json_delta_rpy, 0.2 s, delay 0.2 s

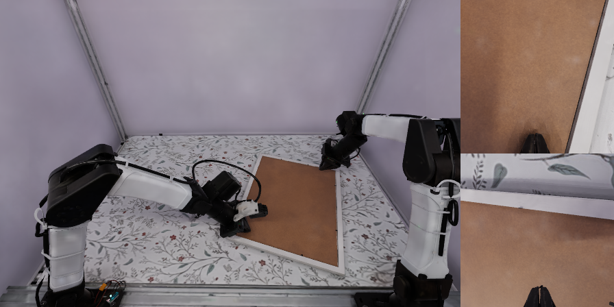R 444 -327 69, 22 33 -92, -21 -91 -37, 0. L 205 -31 27, 3 -62 -78, -100 -2 -2, 0. Camera -179 3 650, 77 2 -63, 2 -100 -2

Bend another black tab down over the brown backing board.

{"right": {"position": {"x": 12.6, "y": 8.6, "z": -6.0}, "rotation": {"roll": -4.7, "pitch": -2.9, "yaw": -1.1}}}
